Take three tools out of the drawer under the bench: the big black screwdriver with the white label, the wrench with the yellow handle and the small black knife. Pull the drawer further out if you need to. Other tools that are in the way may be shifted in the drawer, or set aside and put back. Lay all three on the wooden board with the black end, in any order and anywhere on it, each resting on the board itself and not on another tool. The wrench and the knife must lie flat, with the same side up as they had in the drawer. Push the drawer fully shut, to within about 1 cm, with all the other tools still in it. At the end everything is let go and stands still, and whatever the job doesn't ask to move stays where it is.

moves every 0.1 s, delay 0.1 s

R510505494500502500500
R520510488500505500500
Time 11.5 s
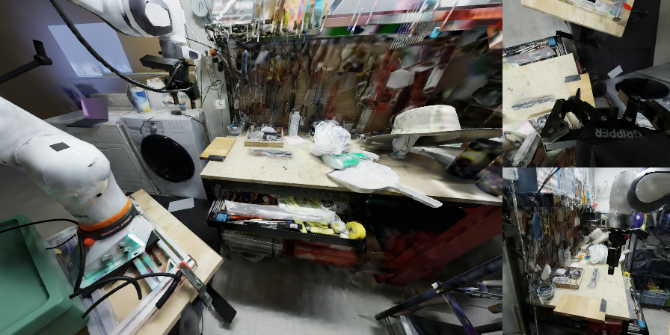C537 R429542416489599504409488541088e382463307

R540519476499510499500
R557527466499514498500
R572534458499517497500
R578538454499519497500
R581539453499519497500
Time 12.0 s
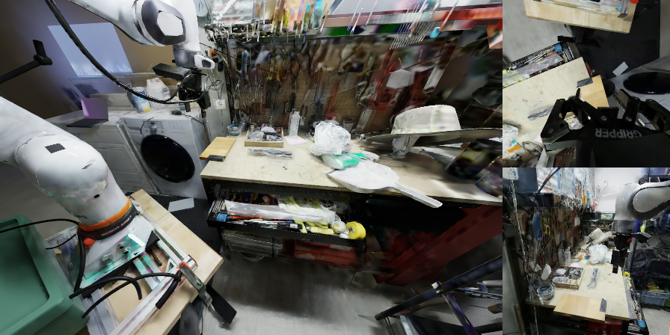C537 R447551404489599504418489556088e383463308

R581540453499519497500
R581540453499518497500
R582540453498518497500
R582540453498518497500
R583540453497518497500
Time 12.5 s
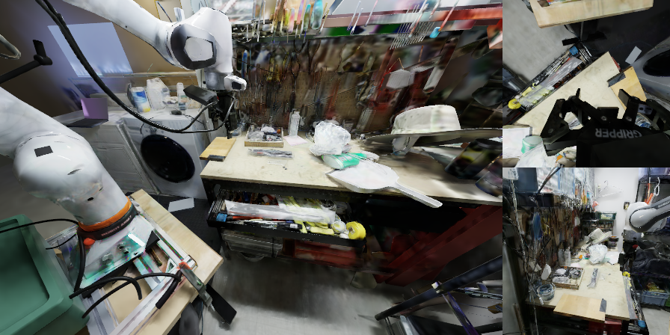C537 R476566385492599506436490576088e390462314

R585539454497518497500
R588538454497518497500
R590538454497518498500
R590539455497518498500
R590540457498519498500
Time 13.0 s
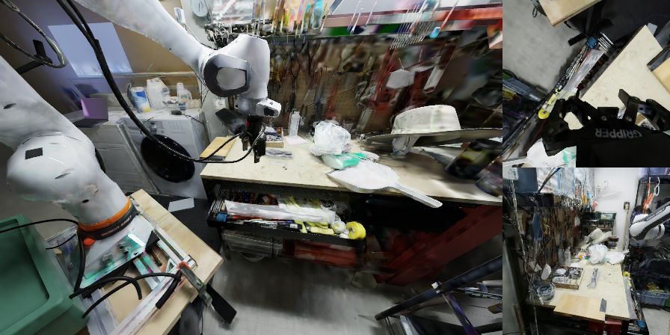C537 R504580365495600504457494590088e406464325

R591541458498519498500
R590545460498519498500
R590549461498519499500
R588557465498520499500
R587564468498520498500
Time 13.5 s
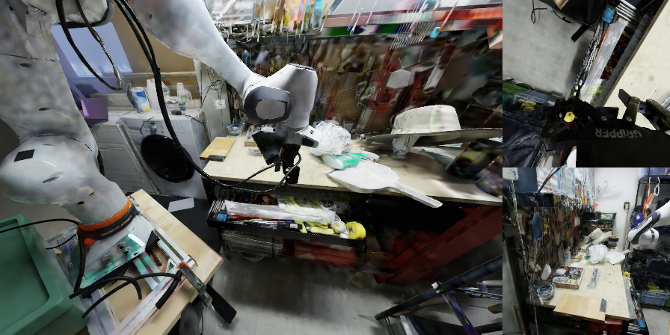C537 R532596349497600503483496598088e429474337

R584573473498520498500
R580578478497520498500
R572579486498519498500
R566577491498518497500
R554562496499515497500
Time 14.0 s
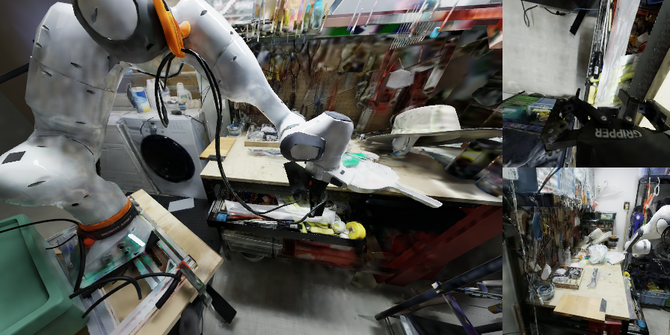C537 R554623338497600500507501600088e452495344

R545547499500512497500
R534526501501508497500
R525510503502505497500
R518501503503503498500
R513497503503502498500
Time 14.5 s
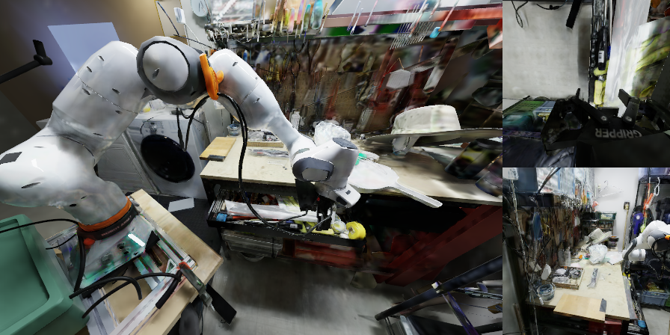C537 R563636337499600497515503599088e461510345

R510497503503502499500
R507499503503502499500
R505500502
R503501501
hold
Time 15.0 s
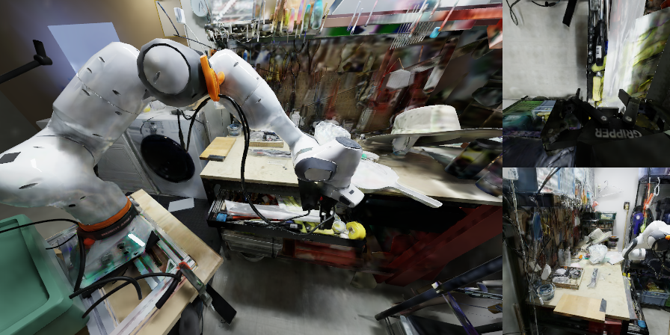C537 R566635338500600500517500599088e462510344

hold
hold
hold
hold
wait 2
R503507493499500500469
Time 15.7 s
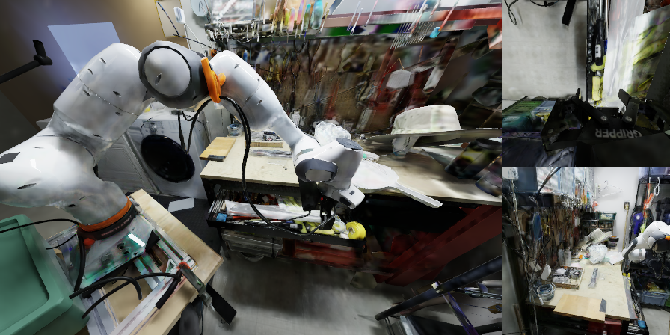C537 R566635338500600500517500599088e462512343

R507515487499500500469
R510525482499500500460
R512533479500500500460
R511536483500499500460
R510535488500498499469
